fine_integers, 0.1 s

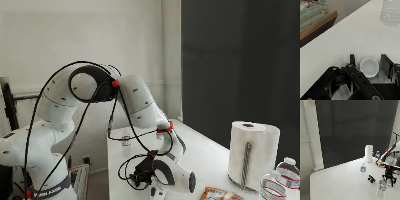R 344 15 13, -46 81 -37, 87 49 -1, 47. Camera 228 -561 533, 37 91 -19, 92 -38 -5
34405,1484,1295,-10165,-17317,-6817,4714

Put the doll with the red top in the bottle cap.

34442,1564,2308,-10150,-17513,-6729,4575
